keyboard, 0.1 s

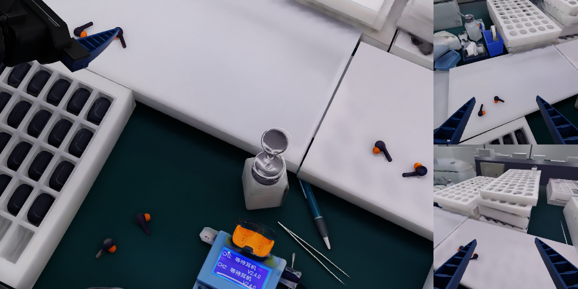R 381 636 154, 12 33 93, 99 -5 -11, 90. L -169 658 408, 58 58 58, 71 -2 -70, 92. Camera 861, 0 95 33, 100 0 0

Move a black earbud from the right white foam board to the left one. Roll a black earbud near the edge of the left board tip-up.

R> a17 f17 w13 k5 q4 l1 x23 L> f14 w5 e3 x20
